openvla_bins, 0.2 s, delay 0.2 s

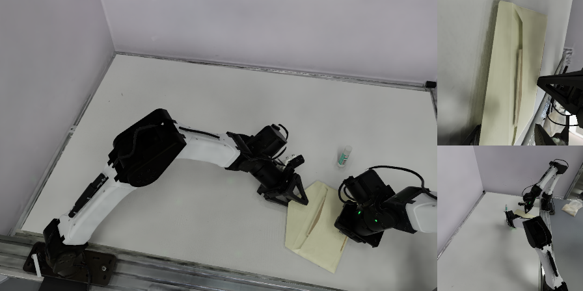R 312 210 892, -15 38 91, -84 -54 9, 0. L 203 145 928, 71 67 21, 49 -26 -83, 49. Camera 863, 0 -59 -80

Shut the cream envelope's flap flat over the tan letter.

128 128 128 128 128 128 0 127 129 128 127 127 128 139
